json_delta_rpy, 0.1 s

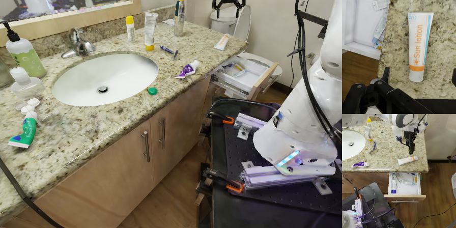R 593 167 126, -7 -19 -98, 33 92 -20, 84. Camera -341 296 368, 69 8 -72, 17 -98 5

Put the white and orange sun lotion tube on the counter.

{}
